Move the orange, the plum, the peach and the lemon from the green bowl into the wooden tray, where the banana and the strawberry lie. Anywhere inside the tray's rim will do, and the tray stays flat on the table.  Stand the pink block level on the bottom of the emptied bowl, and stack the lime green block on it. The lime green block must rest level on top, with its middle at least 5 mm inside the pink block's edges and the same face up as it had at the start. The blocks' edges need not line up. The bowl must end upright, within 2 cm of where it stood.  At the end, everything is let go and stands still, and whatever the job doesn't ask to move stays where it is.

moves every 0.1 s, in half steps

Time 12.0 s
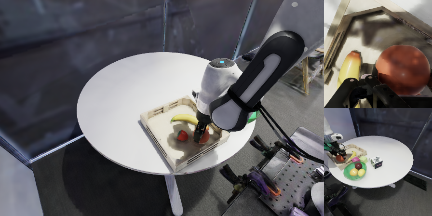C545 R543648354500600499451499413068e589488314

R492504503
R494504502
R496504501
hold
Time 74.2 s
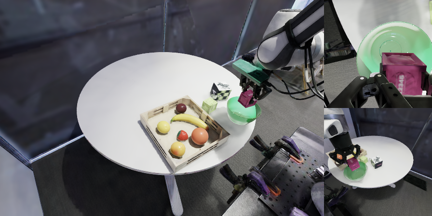C545 R596623386500600500460500592048e619474308

hold
hold
hold
R497530503
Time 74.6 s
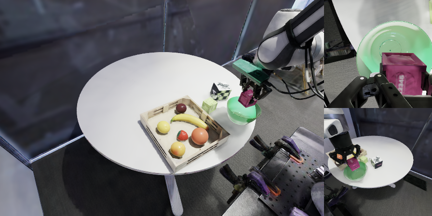C545 R596622387500600500460500592048e618474308

R493558505
R495588504
R494606502
R498594501
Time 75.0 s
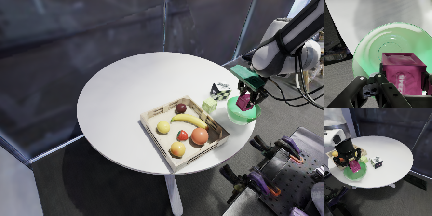C545 R596630386500600501461499592048e614477313

R500586504
R496572508
R493562511
R493556511
